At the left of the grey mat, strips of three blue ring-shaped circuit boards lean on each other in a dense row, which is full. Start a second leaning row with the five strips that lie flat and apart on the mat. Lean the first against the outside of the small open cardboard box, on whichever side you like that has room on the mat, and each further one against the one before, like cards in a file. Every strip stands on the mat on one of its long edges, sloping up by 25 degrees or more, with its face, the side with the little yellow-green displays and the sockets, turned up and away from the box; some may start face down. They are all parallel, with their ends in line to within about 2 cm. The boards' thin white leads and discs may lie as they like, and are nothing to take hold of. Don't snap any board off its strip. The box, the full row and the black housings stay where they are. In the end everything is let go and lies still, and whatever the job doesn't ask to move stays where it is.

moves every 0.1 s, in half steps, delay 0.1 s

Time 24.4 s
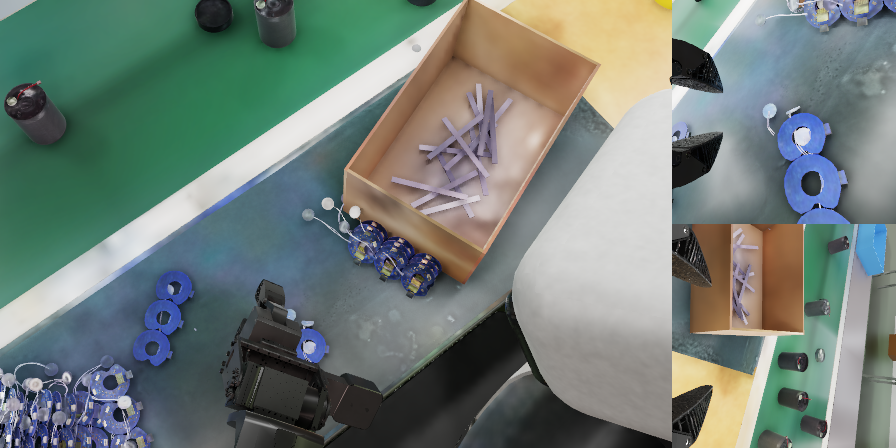C571 R600687373429558540551502586093e638667266 L465731302471584547458533415039e466663189

L382506474473470544500
L397504481477476538500
L413506483479480532500
L437504489486486522500e513518531
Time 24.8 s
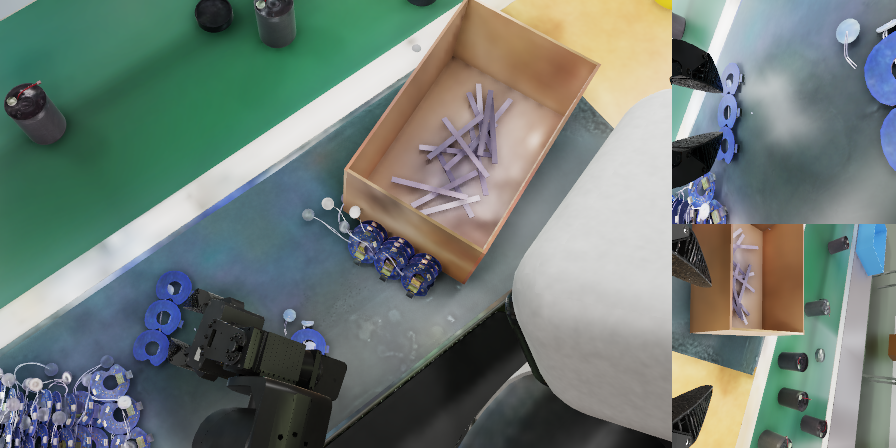C571 R600687373429558540551502586093e638667266 L443732297441577523470505405039e468667197

L463504494491490513500e513514521
L482502495496494507500
L494500501
hold
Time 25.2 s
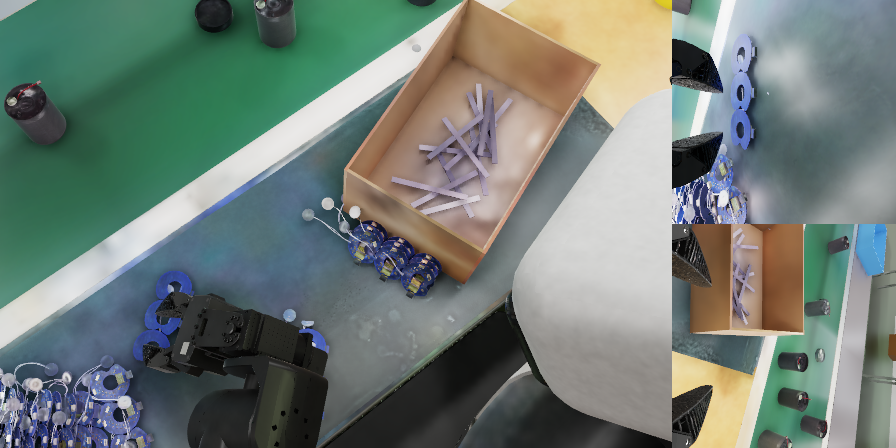C571 R600687373429558540551502586093e638667266 L438733296435574517474500403039e470669200

hold
L499508502
L497518501
L497526501
L497530501
